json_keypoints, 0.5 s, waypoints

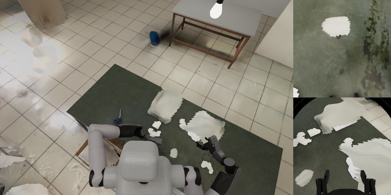R 262 -419 224, 74 33 -58, 41 -91 1, 70. L 284 -61 16, -16 -40 -90, -93 37 0, 47. Camera -84 -12 1394, 53 0 -85, -1 -100 0
{"right": {"points": [172.9, -458.1, 293.9, 243.4, -377.5, 223.4, 280.4, -460.0, 224.1]}, "left": {"points": [303.2, -13.4, 124.9, 253.1, -48.6, 16.4, 315.5, -73.3, 16.4]}}

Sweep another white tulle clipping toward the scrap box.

{"left": {"points": [315.8, 18.5, 125.1, 265.5, -16.6, 16.5, 328.5, -41.4, 16.4]}}
